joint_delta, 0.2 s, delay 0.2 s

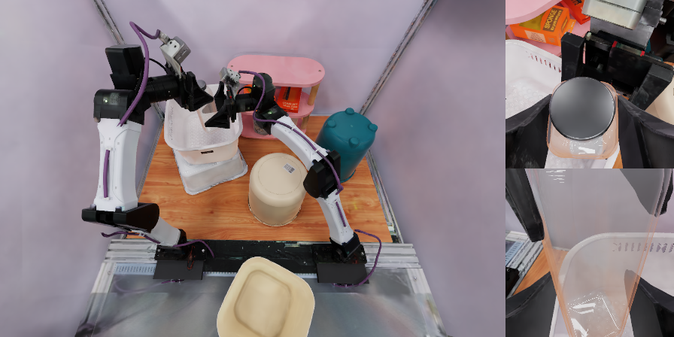R joints 37 134 135 12 -67 14, 364 177 386, -27 96 9, 96 27 -2, 60. L joints -4 91 124 -54 44 15, 372 168 473, 62 -74 -27, -76 -65 1, 51. Camera -112 11 859, 51 2 -86, 2 -100 -2

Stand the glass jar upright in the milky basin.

R502501502501502506525 L500499493507501495459
